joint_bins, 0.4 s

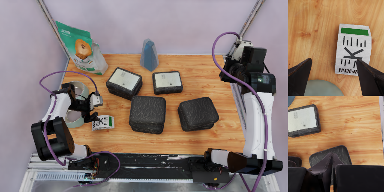R joints -5 73 96 -61 -5 5, 317 -317 340, 79 1 -62, -7 -99 -11, 0. L joints 16 82 53 -61 44 95, 247 280 91, 19 -66 -72, -97 -22 -5, 78. Camera -156 6 947, 51 2 -86, 2 -100 -1

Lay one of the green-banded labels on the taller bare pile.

128 128 128 128 128 128 0 123 127 125 125 128 131 254
